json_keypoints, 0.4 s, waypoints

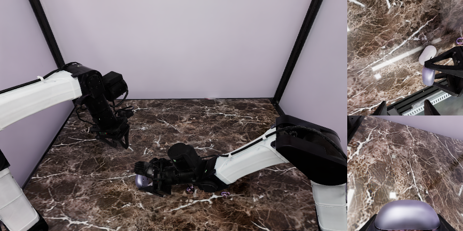R 179 117 80, 18 88 -44, 96 -6 28, 65. L 240 190 180, -8 -24 -97, -32 -91 25, 44. Camera -179 13 651, 77 0 -64, 0 -100 -1
{"right": {"points": [156.8, 11.0, 132.3, 138.3, 119.3, 68.1, 219.5, 114.0, 91.6]}, "left": {"points": [249.8, 218.2, 296.3, 229.9, 160.9, 188.0, 250.4, 219.1, 172.1]}}

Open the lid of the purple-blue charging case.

{"right": {"points": [176.1, 21.3, 129.4, 173.6, 146.4, 112.0, 248.9, 123.8, 117.2]}, "left": {"points": [249.8, 218.0, 296.0, 229.8, 160.5, 187.7, 250.3, 219.0, 171.8]}}
